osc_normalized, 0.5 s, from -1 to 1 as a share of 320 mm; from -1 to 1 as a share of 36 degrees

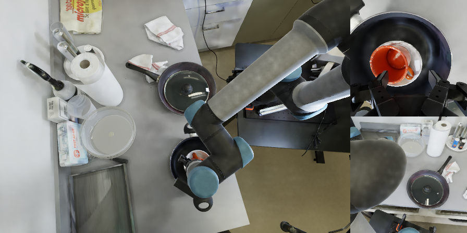R 440 271 155, -7 -16 -99, 70 -71 7, 70. Camera 523 262 919, -7 -27 -96, -97 24 1

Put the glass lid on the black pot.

[0.043, -0.441, 0.013, 0.109, 0.017, -0.007, -0.65]
